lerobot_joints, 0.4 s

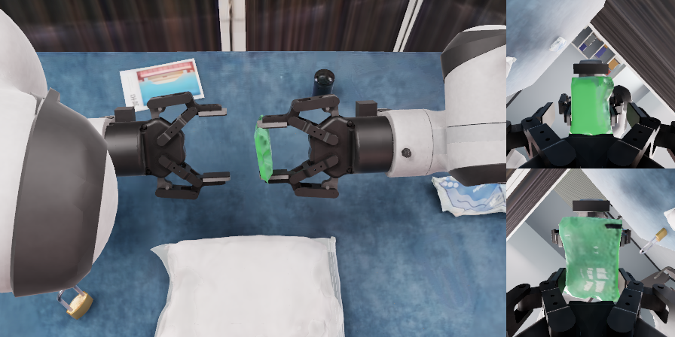R joints -64 38 60 -137 65 115 -61, 449 -42 198, -1 100 0, -69 -1 -72, 60. L joints -32 32 35 -131 -98 74 -22, 475 19 172, 2 -100 0, 69 1 72, 85. Camera 81 -6 817, 48 -2 -88, -4 -100 0
{"right_j1.pos": -64.3, "right_j2.pos": 38.3, "right_j3.pos": 59.5, "right_j4.pos": -137.1, "right_j5.pos": 65.0, "right_j6.pos": 114.8, "right_j7.pos": -61.1, "right_grip.pos": 70, "left_j1.pos": -31.7, "left_j2.pos": 32.3, "left_j3.pos": 35.4, "left_j4.pos": -131.1, "left_j5.pos": -98.3, "left_j6.pos": 74.0, "left_j7.pos": -22.1, "left_grip.pos": 100}

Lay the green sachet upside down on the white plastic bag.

{"right_j1.pos": -64.5, "right_j2.pos": 38.5, "right_j3.pos": 59.5, "right_j4.pos": -137.2, "right_j5.pos": 65.1, "right_j6.pos": 114.7, "right_j7.pos": -61.4, "right_grip.pos": 70, "left_j1.pos": -32.7, "left_j2.pos": 31.9, "left_j3.pos": 33.9, "left_j4.pos": -131.1, "left_j5.pos": -99.8, "left_j6.pos": 75.7, "left_j7.pos": -22.5, "left_grip.pos": 99}
